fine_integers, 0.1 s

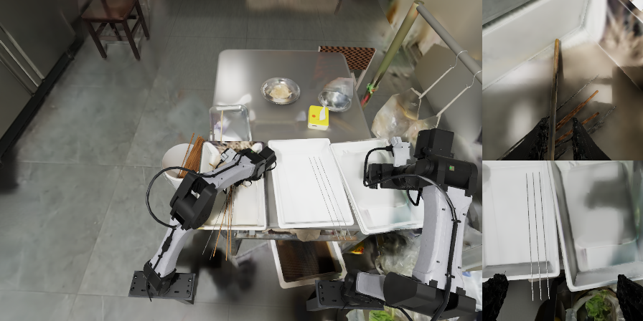R 276 -357 305, 45 0 -89, 0 -100 0, 94. L 417 108 73, 45 49 -74, 78 -62 7, 24. Camera -105 41 951, 55 3 -84, 5 -100 0
27626,-35716,30522,30550,43,7314,9400,41669,10772,7338,-24333,-12185,-9743,2364

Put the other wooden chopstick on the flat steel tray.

27622,-35716,30536,30547,43,7321,9400,41369,10994,4189,-24143,-11683,-9089,2356
